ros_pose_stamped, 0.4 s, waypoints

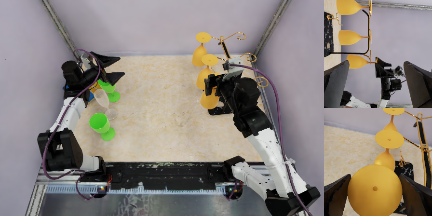R 313 -208 342, 96 25 -13, 26 -97 2, 75. L 393 196 325, 69 -72 -3, 5 0 100, 86. Camera -162 -15 954, 48 3 -87, 1 -100 -3
right_pose: {position: {x: 0.3130, y: -0.2083, z: 0.3424}, orientation: {x: -0.745, y: -0.106, z: -0.654, w: 0.077}}
right_gripper: {position: 0.0749}
left_pose: {position: {x: 0.3934, y: 0.1958, z: 0.3254}, orientation: {x: 0.661, y: 0.281, z: 0.248, w: 0.650}}
left_gripper: {position: 0.0864}

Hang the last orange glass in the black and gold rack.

right_pose: {position: {x: 0.3113, y: -0.2185, z: 0.3241}, orientation: {x: -0.751, y: -0.104, z: -0.647, w: 0.085}}
right_gripper: {position: 0.0626}
left_pose: {position: {x: 0.3933, y: 0.1958, z: 0.3254}, orientation: {x: 0.661, y: 0.281, z: 0.248, w: 0.650}}
left_gripper: {position: 0.0868}
